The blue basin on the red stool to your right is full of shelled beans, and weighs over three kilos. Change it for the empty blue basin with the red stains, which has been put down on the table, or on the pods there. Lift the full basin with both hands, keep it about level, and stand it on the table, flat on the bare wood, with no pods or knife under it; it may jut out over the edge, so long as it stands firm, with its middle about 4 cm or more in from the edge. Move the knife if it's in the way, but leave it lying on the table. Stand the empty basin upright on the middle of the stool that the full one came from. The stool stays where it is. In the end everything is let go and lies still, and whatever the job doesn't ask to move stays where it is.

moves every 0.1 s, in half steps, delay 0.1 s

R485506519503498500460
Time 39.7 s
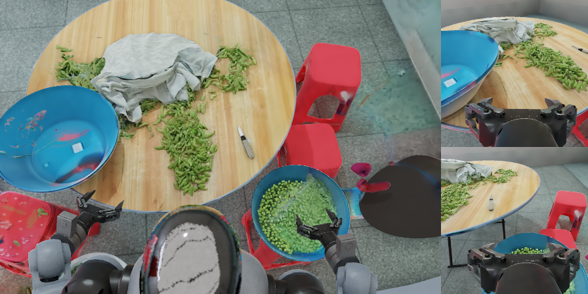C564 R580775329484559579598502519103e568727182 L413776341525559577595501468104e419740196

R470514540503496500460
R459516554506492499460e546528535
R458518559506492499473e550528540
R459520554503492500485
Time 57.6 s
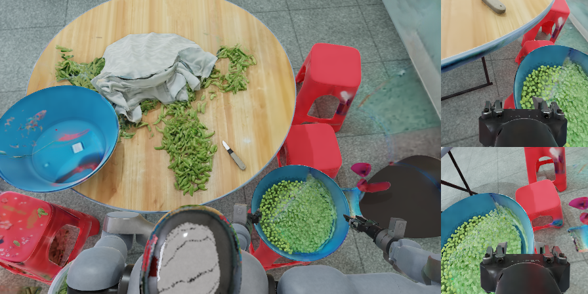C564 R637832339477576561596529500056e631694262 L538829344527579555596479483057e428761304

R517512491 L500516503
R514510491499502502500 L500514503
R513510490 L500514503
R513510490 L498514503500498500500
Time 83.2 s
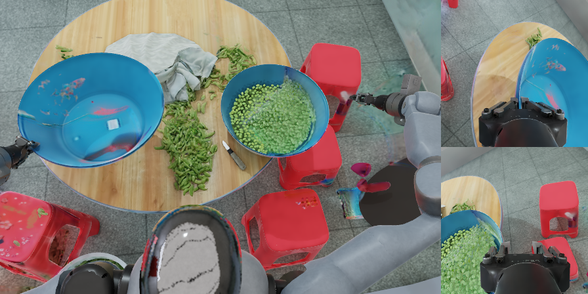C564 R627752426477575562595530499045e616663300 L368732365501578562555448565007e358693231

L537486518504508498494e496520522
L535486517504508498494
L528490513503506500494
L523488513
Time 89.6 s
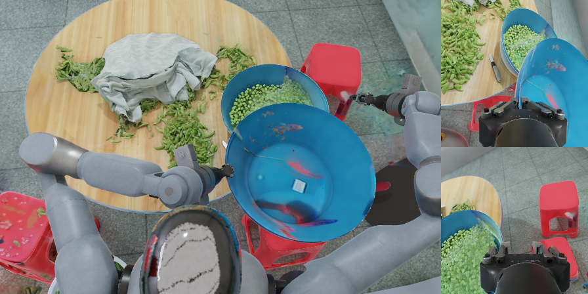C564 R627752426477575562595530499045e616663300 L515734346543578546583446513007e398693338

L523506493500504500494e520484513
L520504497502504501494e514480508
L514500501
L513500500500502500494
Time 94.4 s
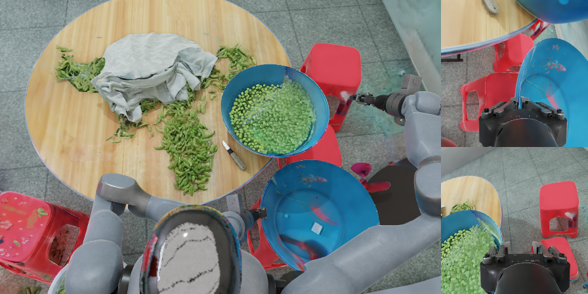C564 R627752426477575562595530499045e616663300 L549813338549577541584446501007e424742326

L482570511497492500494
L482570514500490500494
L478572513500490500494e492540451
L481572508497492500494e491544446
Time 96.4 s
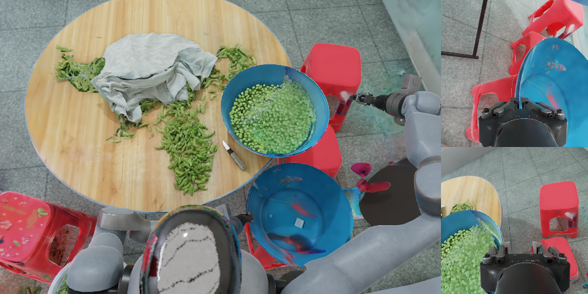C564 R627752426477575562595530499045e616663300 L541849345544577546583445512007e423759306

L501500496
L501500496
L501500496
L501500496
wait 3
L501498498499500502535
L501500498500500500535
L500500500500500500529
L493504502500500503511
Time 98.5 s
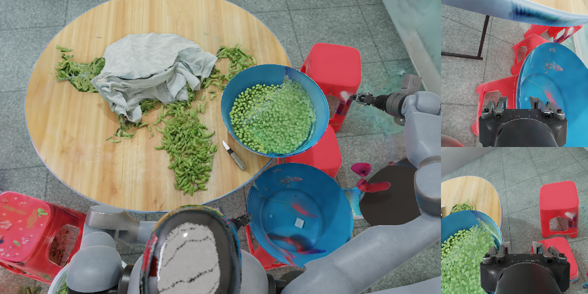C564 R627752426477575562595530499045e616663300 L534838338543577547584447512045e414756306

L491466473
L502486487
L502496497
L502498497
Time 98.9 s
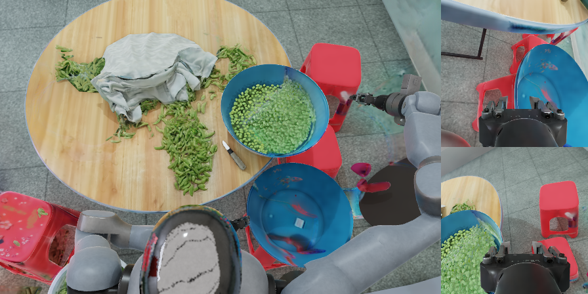C564 R627752426477575562595530499045e616663300 L531832335544577546583446512045e409756303

L502498497
hold
hold
hold
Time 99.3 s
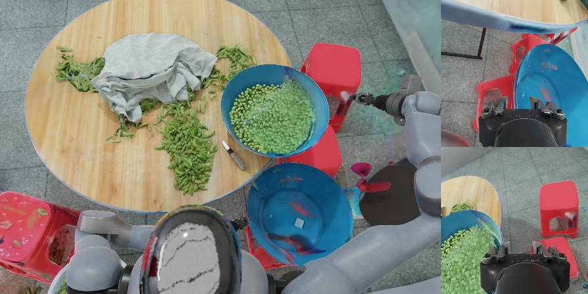C564 R627752426477575562595530499045e616663300 L532832334544577546583446512045e409756303

hold
hold
hold
hold
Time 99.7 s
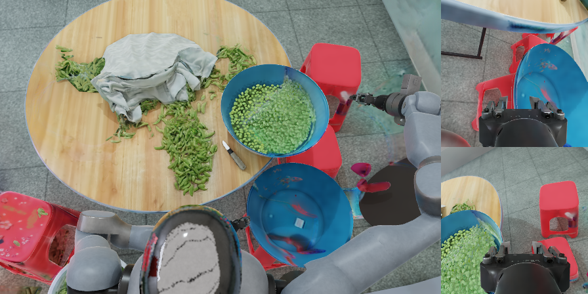C564 R627752426477575562595530499045e616663300 L532832334544577546583446512045e409756303

hold
hold
hold
hold
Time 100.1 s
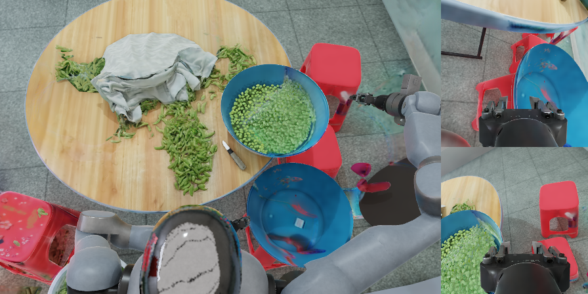C564 R627752426477575562595530499045e616663300 L532832334544577546583446512045e409756303

done
